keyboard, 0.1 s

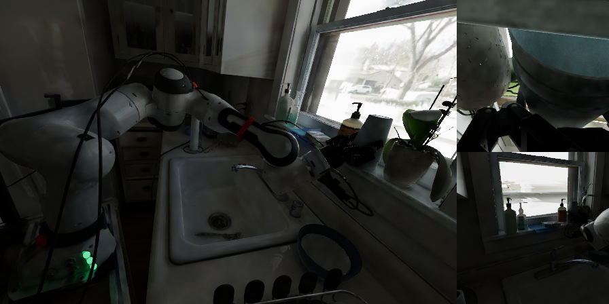R 454 151 530, 83 -54 9, -11 0 99, 76. Camera 506, 5 42 91, 99 -11 0

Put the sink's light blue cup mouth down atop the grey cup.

> x39
